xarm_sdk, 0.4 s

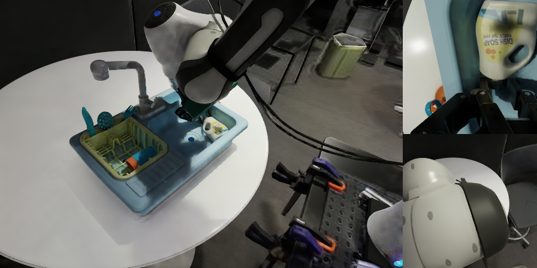R 550 -82 65, -17 -38 -91, 36 84 -42, 25. Camera 319 436 547, 29 -65 -70, -86 -49 10
arm.set_servo_cartesian([550.5, -81.9, 64.8, -155.3, -0.5, 156.7])
arm.set_gripper_position(253)

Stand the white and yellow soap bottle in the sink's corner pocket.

arm.set_servo_cartesian([552.4, -83.0, 62.9, -154.9, -0.2, 156.2])
arm.set_gripper_position(250)
